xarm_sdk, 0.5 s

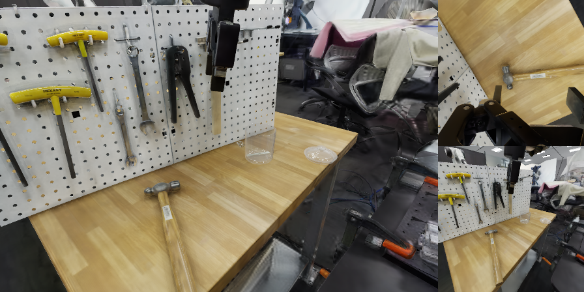R 448 249 288, 16 6 -98, -83 55 -10, 75. Camera 116 529 395, 66 -57 -49, -66 -75 -3
arm.set_servo_cartesian([447.6, 248.6, 287.7, -174.0, 8.0, -122.6])
arm.set_gripper_position(722)

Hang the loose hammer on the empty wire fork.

arm.set_servo_cartesian([465.5, 279.9, 247.0, -173.9, 5.6, -96.3])
arm.set_gripper_position(706)
